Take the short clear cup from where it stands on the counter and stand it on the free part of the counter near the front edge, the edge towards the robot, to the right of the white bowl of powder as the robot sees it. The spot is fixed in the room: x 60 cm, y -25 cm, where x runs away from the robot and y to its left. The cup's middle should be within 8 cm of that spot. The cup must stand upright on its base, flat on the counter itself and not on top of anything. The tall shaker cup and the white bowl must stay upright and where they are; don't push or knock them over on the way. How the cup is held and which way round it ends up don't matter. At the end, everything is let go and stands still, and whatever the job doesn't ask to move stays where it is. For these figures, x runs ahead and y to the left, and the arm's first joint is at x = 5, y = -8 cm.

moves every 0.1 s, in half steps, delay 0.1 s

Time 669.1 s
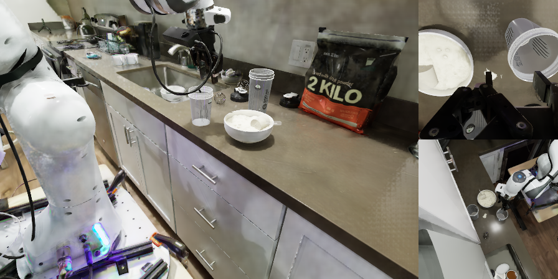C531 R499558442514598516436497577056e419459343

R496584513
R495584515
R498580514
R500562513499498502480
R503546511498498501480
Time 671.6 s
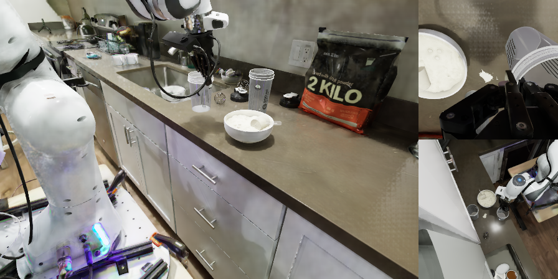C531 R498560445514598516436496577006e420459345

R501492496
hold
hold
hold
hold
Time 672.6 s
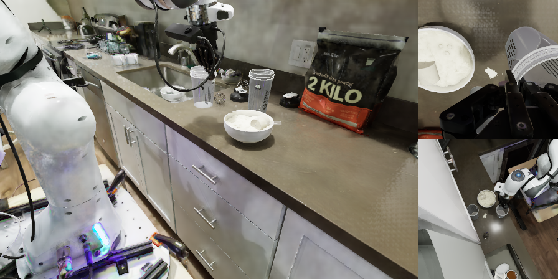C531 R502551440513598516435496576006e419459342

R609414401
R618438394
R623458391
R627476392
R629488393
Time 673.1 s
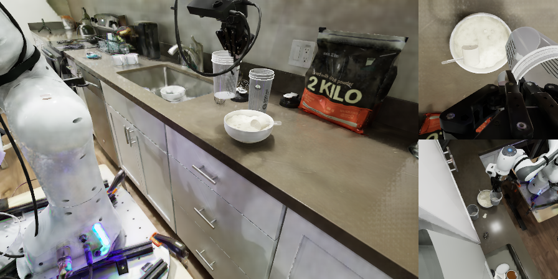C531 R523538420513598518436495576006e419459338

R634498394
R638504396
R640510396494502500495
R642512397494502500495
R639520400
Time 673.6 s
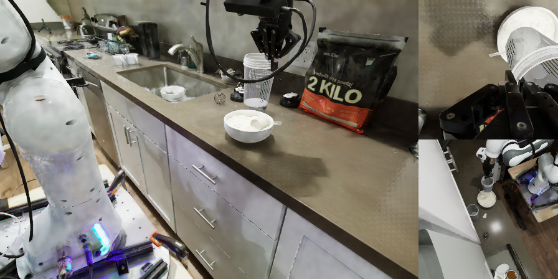C531 R545537398514598517436496577006e427459340

R635526405
R620540421
R605550436
R584568457
R569580471
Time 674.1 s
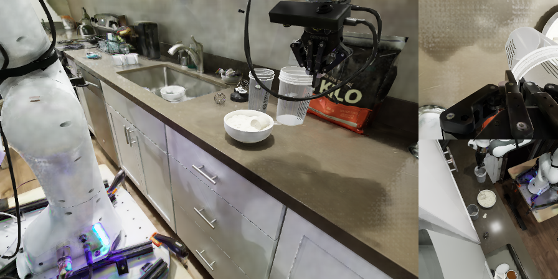C531 R563543381513598515436497577006e438459345

R554592487
R541600496
R529606500
R518610501
R515606500
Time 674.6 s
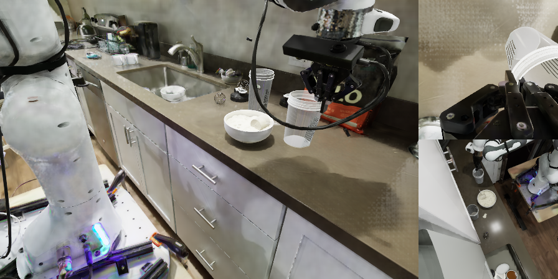C531 R568560380511598514435497576006e447461350

R513602498503504497495
R511584499504504495495
R511568499504504495495
R511544499504502495495
R511526499
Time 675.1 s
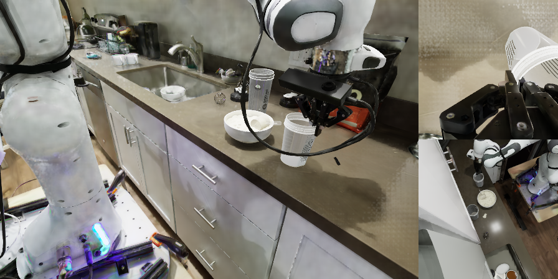C531 R568573380511598514436496576006e452463353

R511514499
R511512499504504495495
R511512499501504496495
R509512498501504496495
R506512500
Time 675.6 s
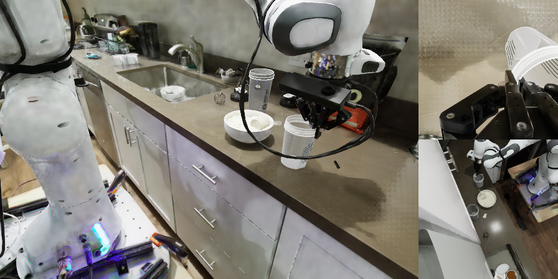C531 R569574379512598515436497576005e452463353

R504510501
R502508501
R500508500
R500508500
R500508500
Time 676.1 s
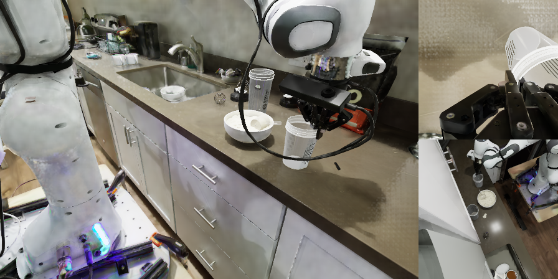C531 R569574380514598515436497577005e453463353

R498508499500500500531
R498508499500500500531
R498506499500500500529
R500498500500500500520
R500468500500500500517
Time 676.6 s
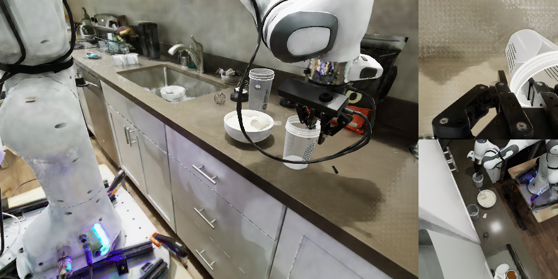C531 R569577379513598515437497577033e453463353

R499442498502500499508
R492410493502500501510
R481386486501500502505
R465378471499500502508
R450382458
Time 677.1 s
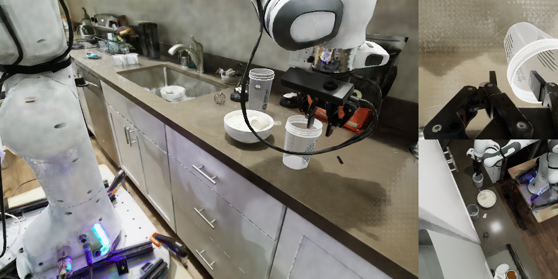C531 R569566380515597517436496577048e449462351

R445404454
R444426456496502505500
R452456465496502505500
R464478474494502505500
R473490479494502505500
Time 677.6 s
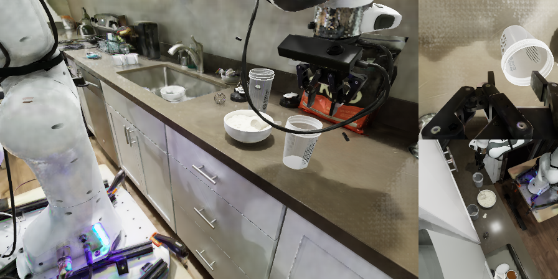C531 R564553375515597518435496576051e440460345

R478496483494502505500
R479494485494502505500
R482492484494502505500
R485490487
R488490492
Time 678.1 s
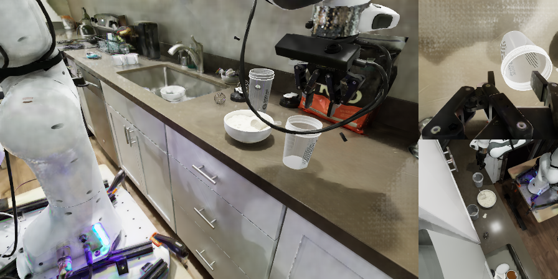C531 R563553373513598515436497577051e439459345

R492494498
R495498503
R498502506
R501504504
R503502503
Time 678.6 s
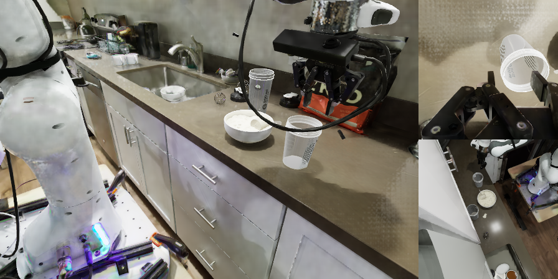C531 R561552373513598515436496577051e438459344

R504502501
R504500499
R504500499
R504500499
R504500499
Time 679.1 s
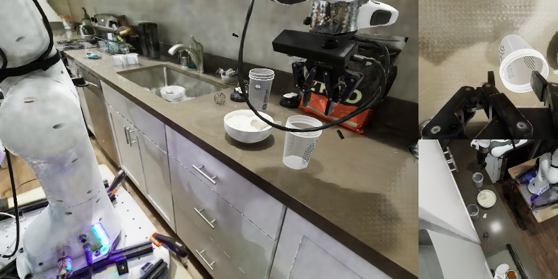C531 R561552373513598515436496577051e438459344

R504500501
R504500501
R504500501
R504500501
R504500501
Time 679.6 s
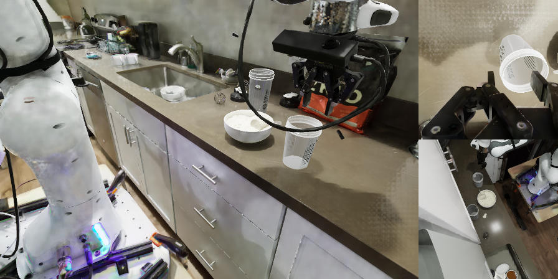C531 R561552373513598515436496577051e438459344

R504500501
R504500501
R504500501
R504500501
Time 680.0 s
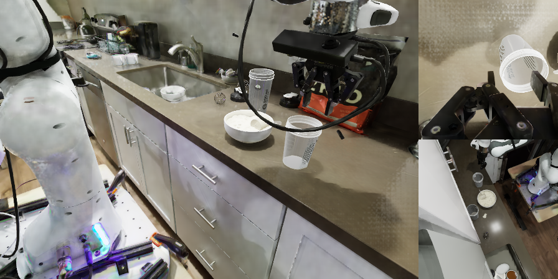C531 R561552373513598515436496577051e438459344

R504500501
R504500501
R504500501
done
